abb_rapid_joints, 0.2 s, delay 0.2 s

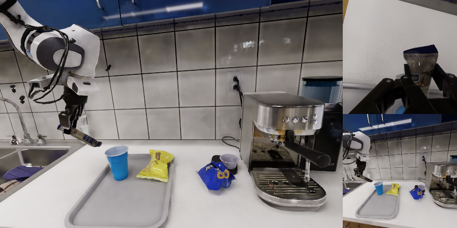R joints 24 -4 -14 -139 36 136 55, 478 159 235, 3 44 -90, 96 25 15, 36. Camera -3 -337 414, 94 22 -25, 21 -97 -7
MoveAbsJ [24.0,-3.8,-14.2,-139.0,36.0,136.1,54.8], vmax, fine, tool0;
g_MoveTo 35.9;

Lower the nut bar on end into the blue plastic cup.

MoveAbsJ [15.2,1.2,-25.2,-132.8,60.2,117.8,46.5], vmax, fine, tool0;
g_MoveTo 19.5;
